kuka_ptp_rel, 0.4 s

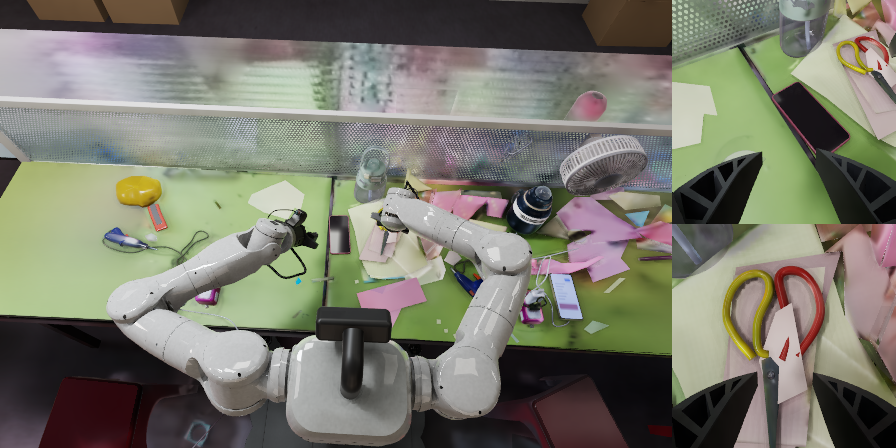R joints 1 -59 -23 -82 156 15 -61, 535 -139 85, 33 -8 -94, -26 -97 -1, 42. L joints 27 -26 -15 -120 -99 41 33, 469 131 157, 57 -32 -76, -50 -87 0, 50. Camera -131 25 1212, 51 2 -86, 5 -100 1

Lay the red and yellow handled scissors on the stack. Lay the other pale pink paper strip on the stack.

R: PTP_REL {A1 3.98, A2 9.44, A3 -0.65, A4 -8.75, A5 -0.45, A6 1.76, A7 -1.21}
R: GRIP(43.0)
L: GRIP(50.4)
